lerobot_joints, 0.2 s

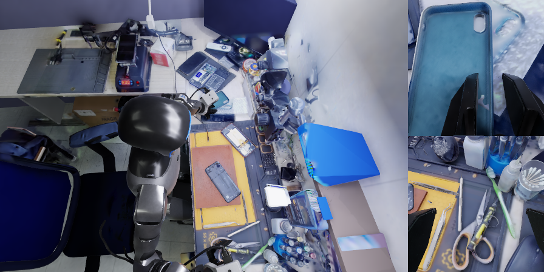R joints 0 -48 -52 -39 26 80 61, 228 -268 156, 72 33 -61, 39 -92 -4, 82. L joints 30 40 27 -40 -75 38 47, 177 314 20, 62 39 -68, 52 -85 -1, 23. Camera 135 -167 800, -1 40 -92, 100 2 0
{"right_j1.pos": -0.5, "right_j2.pos": -48.1, "right_j3.pos": -52.1, "right_j4.pos": -38.9, "right_j5.pos": 25.5, "right_j6.pos": 80.4, "right_j7.pos": 60.8, "right_grip.pos": 100, "left_j1.pos": 29.7, "left_j2.pos": 39.8, "left_j3.pos": 26.7, "left_j4.pos": -39.6, "left_j5.pos": -74.7, "left_j6.pos": 38.3, "left_j7.pos": 47.4, "left_grip.pos": 28}

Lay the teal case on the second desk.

{"right_j1.pos": -0.5, "right_j2.pos": -48.1, "right_j3.pos": -52.1, "right_j4.pos": -38.9, "right_j5.pos": 25.5, "right_j6.pos": 80.4, "right_j7.pos": 60.8, "right_grip.pos": 100, "left_j1.pos": 29.6, "left_j2.pos": 39.8, "left_j3.pos": 26.7, "left_j4.pos": -39.5, "left_j5.pos": -74.6, "left_j6.pos": 38.3, "left_j7.pos": 47.3, "left_grip.pos": 0}
